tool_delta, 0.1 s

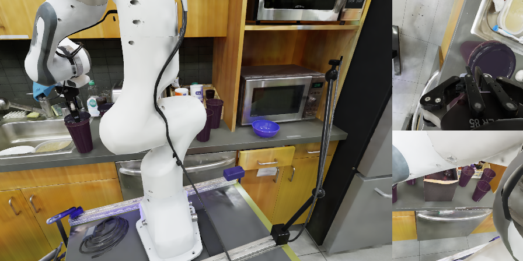R -499 376 804, -8 98 17, -48 -19 86, 13. Camera 710, 0 48 88, 100 0 0

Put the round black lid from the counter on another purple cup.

R505499508499501500487
